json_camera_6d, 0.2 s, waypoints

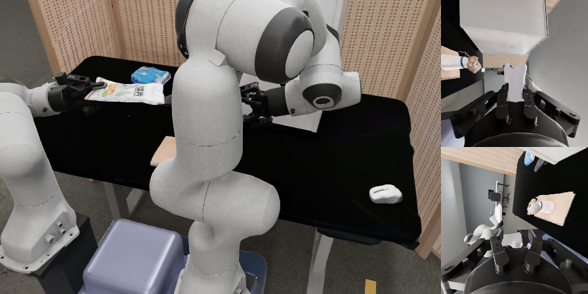R 36 -101 1116, -91 13 40, 37 69 62, 60. L -336 -158 1171, 97 -12 -21, -23 -75 -62, 31. Camera 936, 0 -75 -66
{"right": {"position": [0.036, -0.101, 1.116], "rotation": [0.191, -0.715, 0.672, 0.373, 0.686, 0.625], "gripper": 0.060}, "left": {"position": [-0.336, -0.158, 1.171], "rotation": [0.077, -0.653, 0.753, -0.226, -0.747, -0.625], "gripper": 0.031}}

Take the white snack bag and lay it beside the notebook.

{"right": {"position": [0.045, -0.110, 1.119], "rotation": [0.246, -0.712, 0.658, 0.255, 0.702, 0.665], "gripper": 0.060}, "left": {"position": [-0.300, -0.160, 1.179], "rotation": [0.149, -0.648, 0.747, -0.224, -0.758, -0.613], "gripper": 0.031}}
